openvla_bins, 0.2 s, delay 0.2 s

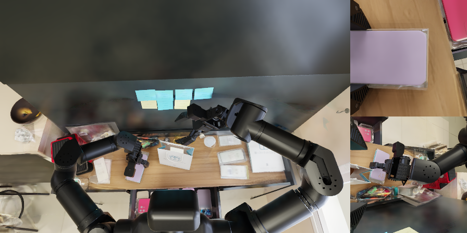R 6 69 925, -69 33 64, -1 -89 45, 87. L -220 289 1261, 1 45 89, -97 -21 12, 81. Camera 1255, -2 -45 -89

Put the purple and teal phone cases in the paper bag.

128 128 128 128 128 128 209 128 126 123 128 128 128 165
